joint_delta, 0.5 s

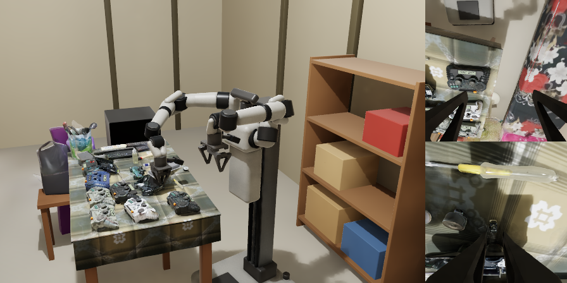R joints -88 32 -79 -84 -13 -45 -68, 471 -42 26, 1 1 -100, 0 100 1, 22. L joints -112 58 -93 -69 31 -89 -100, 390 271 211, 0 0 -100, -1 100 0, 89. Torso joints 519. Base. Camera 1159 1435 816, -51 -79 -34, -84 55 0

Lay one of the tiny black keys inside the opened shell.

R510497496499486505509501 L500500500500500500500499 B500500500
